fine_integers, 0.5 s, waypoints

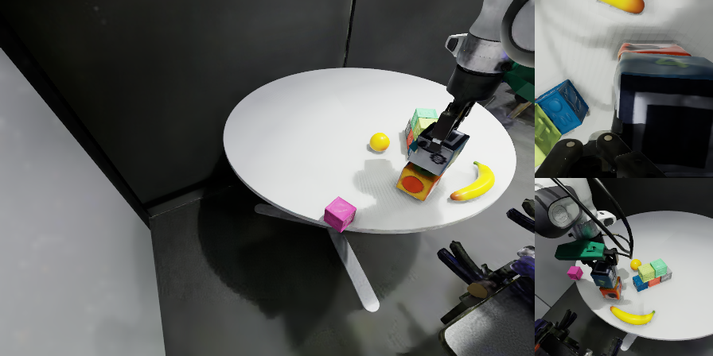R 459 -2 166, 0 -1 -100, -30 95 -1, 70. Camera 217 516 524, 66 -24 -71, -42 -90 -8
45930,-211,16601,-4748,31015,-110,6979

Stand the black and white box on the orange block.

46217,-151,14573,-4748,31069,-136,2963
